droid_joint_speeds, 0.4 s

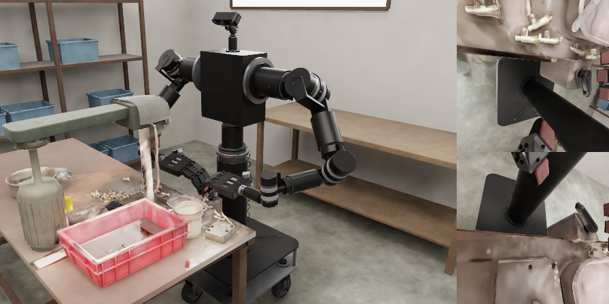R joints 129 -75 -141 -74 -58 -58 111, 277 -56 80, -89 42 -16, 43 71 -55, 116, tips -37 84 168, 58 206 223, 56 228 194, 56 246 162. L joints 63 54 130 81 44 66 79, 260 220 79, -86 -49 -14, -48 72 49, 116, tips -31 -92 164, 45 -213 209, 36 -235 181, 38 -253 148. Torso joints 17. Base. Camera 1496 1412 924, -67 -66 -34, -71 71 0

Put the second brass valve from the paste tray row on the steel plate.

[-0.01, 0.12, 0.04, -0.04, 0.07, -0.08, -0.02, 0.00, 0.000, 0.000, 0.000, 0.000, 0.000, 0.000, 0.000, 0.000, 0.000, 0.000, 0.000, 0.000, -0.03, 0.10, 0.04, 0.03, 0.08, -0.10, -0.06, 0.05, 0.000, 0.000, 0.000, 0.000, 0.000, 0.000, 0.000, 0.000, 0.000, -0.003, -0.001, 0.001, 0.000, 0.000, 0.000, 0.000]
